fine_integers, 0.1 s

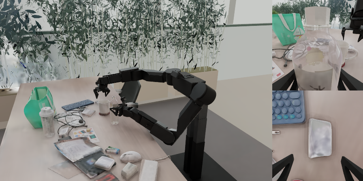R 615 -592 85, 7 -26 -96, -97 -25 0, 87. L 607 -214 131, 62 -78 0, -78 -62 0, 61. Base. Camera 1054 1425 887, -34 -88 -34, -93 36 0
61488,-59175,8459,23397,-18160,3150,8705,60710,-21359,13099,16832,-8123,16821,6064,0,0,0

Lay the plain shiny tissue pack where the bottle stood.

61461,-59304,8474,23368,-18194,3163,8814,60361,-21989,13109,16723,-8049,16805,5350,0,0,5
